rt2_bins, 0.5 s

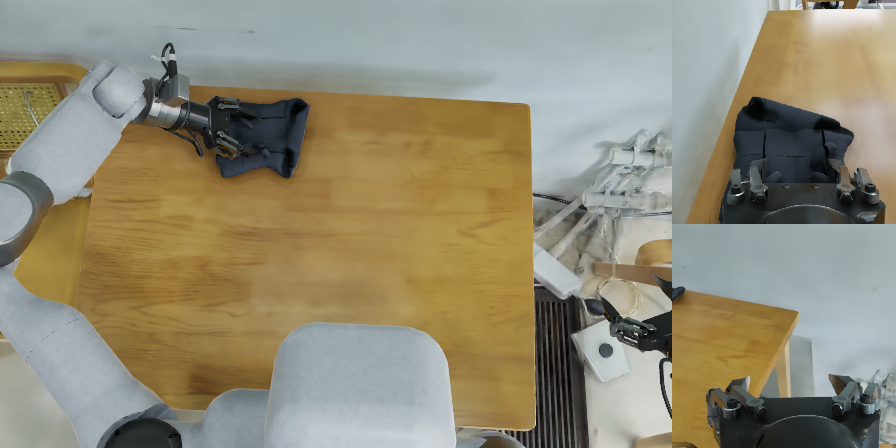R 296 -442 181, 75 32 -58, 38 -92 -1, 88. L 582 150 22, 7 -74 -67, -100 -9 -2, 61. Camera -22 -18 1414, 30 2 -95, 5 -100 0

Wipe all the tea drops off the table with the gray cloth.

0 128 128 128 128 128 128 0 131 173 128 128 128 127 90
